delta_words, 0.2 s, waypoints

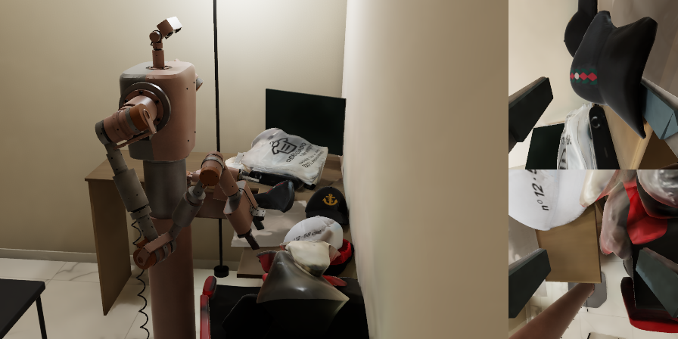R 9 721 1398, 41 89 19, -16 28 -95, 78. L -1 806 1971, 98 18 -11, -18 98 3, 73. Camera 873, 0 34 94, 100 0 0

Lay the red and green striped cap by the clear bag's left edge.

R right 4 away 11 tipaway 4 cw 1 tipright 2 L left 1 down 4 away 1 tipleft 3 open 5
